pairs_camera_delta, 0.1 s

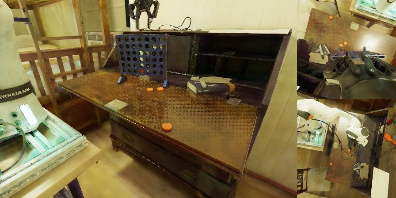R -23 -325 653, -2 97 24, -94 -9 32, 49. Camera 269, -1 -90 -43

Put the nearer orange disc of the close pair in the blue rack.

position x=-1 y=+49 z=-23 rotation rx=+13.2 ry=+0.9 rz=-3.5 grip=-1
